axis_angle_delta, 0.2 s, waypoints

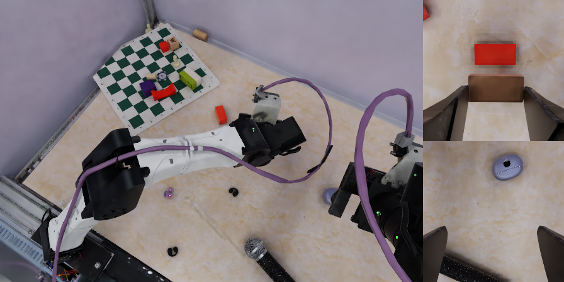R 372 -212 221, 59 11 -80, 17 -99 -1, 87. L 458 35 72, 62 22 -75, 31 -95 -1, 52. Camera 142 -5 753, 35 19 -92, 49 -87 1

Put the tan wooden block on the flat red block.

right position: 0.0 0.0 0.0; rotation: -0.40 0.76 0.52 0.1
left position: 0.9 0.4 -0.1; rotation: -0.67 -0.23 -0.71 0.3; gripper: 1.1
